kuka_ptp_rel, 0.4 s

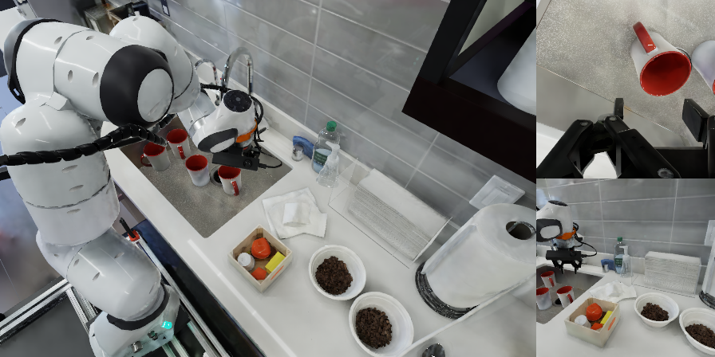R joints 13 14 11 -142 35 167 -48, 477 211 243, 13 24 -96, -62 78 11, 59. Camera 76 -370 1047, 41 45 -79, 74 -68 0

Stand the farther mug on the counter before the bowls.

PTP_REL {A1 -5.75, A2 7.48, A3 9.82, A4 0.60, A5 7.37, A6 10.57, A7 -7.08}
GRIP(45.9)
